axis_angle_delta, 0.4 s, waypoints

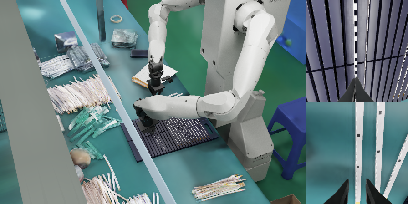R 396 -105 45, 0 1 -100, -9 100 1, 22. L 527 152 45, -30 1 -95, -95 4 30, 1. Camera 1083 1425 1556, -29 -67 -68, -92 40 0

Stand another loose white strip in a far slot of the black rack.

right position: 0.2 0.0 -1.0; rotation: -0.54 0.41 0.74 0.7; gripper: 2.3
left position: -0.8 0.2 -0.7; rotation: 0.37 0.93 -0.04 0.9; gripper: 0.0
